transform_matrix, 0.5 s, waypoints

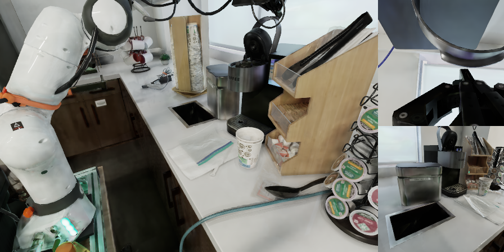R 877 85 445, 69 7 -72, -10 100 0, 0. Camera 201 -553 482, 33 80 -49, 90 -43 -8
matrix: -0.714 -0.099 0.694 0.877 -0.072 0.995 0.067 0.085 -0.697 -0.002 -0.717 0.445; gripper: 0.000

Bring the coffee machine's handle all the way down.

matrix: -0.721 -0.106 0.685 0.841 -0.079 0.994 0.071 0.081 -0.688 -0.003 -0.725 0.435
